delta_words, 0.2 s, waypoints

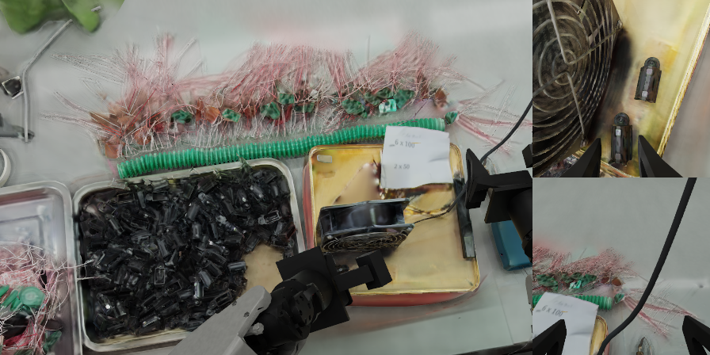R 325 851 333, -13 38 92, 99 -1 15, 89. L 95 939 183, 41 82 40, 38 25 -89, 28. Camera 1022, 0 94 33, 100 0 0

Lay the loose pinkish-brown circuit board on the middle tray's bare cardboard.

R up 2 away 1 close 1 L left 34 up 24 near 2 tipaway 0 open 2
